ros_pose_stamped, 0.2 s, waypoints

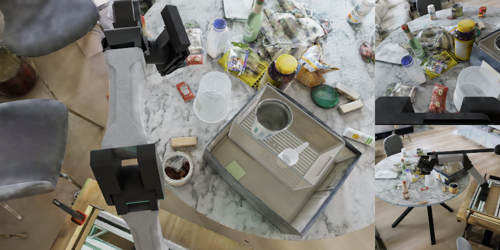R 509 165 167, 64 -55 -53, -72 -67 -18, 22. Camera 143 -5 749, 32 14 -94, 39 -92 0
pose: {position: {x: 0.5085, y: 0.1649, z: 0.1674}, orientation: {x: 0.785, y: -0.389, z: 0.468, w: 0.116}}
gripper: {position: 0.0218}

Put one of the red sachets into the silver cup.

pose: {position: {x: 0.5144, y: 0.1498, z: 0.2405}, orientation: {x: 0.765, y: -0.424, z: 0.482, w: 0.042}}
gripper: {position: 0.0182}
